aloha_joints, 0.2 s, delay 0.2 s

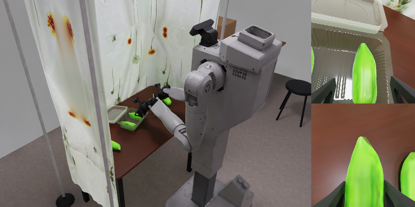R joints -6 -7 15 88 -39 -39 -45, 634 -191 69, 64 -21 -73, -32 -95 0, 48. L joints -1 -2 -18 -94 37 30 -42, 601 71 94, 74 7 -67, 31 -92 25, 72. Torso joints -228. Base. Head 0 60. Camera -636 1219 1317, 56 -61 -56, -74 -68 0
[-0.013, -0.035, -0.312, -1.638, 0.646, 0.516, -0.741, 0.80, -0.097, -0.121, 0.264, 1.530, -0.685, -0.678, -0.781, 0.54, -0.228, 0.000, 0.000, 0.000, 0.000, 1.055]

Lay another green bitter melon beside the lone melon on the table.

[0.008, -0.031, -0.307, -1.587, 0.659, 0.516, -0.723, 0.64, -0.097, -0.121, 0.264, 1.510, -0.685, -0.665, -0.775, 0.33, -0.228, 0.000, 0.000, 0.000, 0.000, 1.056]
